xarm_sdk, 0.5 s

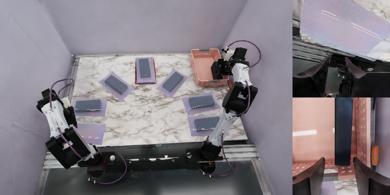R 503 -495 107, 62 -4 -78, -6 -100 0, 52. L 159 422 120, 7 3 -100, 35 -94 0, 29. Camera -148 45 959, 49 -3 -87, -4 -100 1
right.set_servo_cartesian([503.1, -495.0, 107.4, 179.8, -38.6, -3.0])
right.set_gripper_position(517)
left.set_servo_cartesian([158.9, 422.2, 119.8, 179.9, -4.4, 20.3])
left.set_gripper_position(284)

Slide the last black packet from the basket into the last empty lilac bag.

right.set_servo_cartesian([516.5, -500.2, 73.3, 180.0, -38.2, -4.2])
right.set_gripper_position(511)
left.set_gripper_position(293)
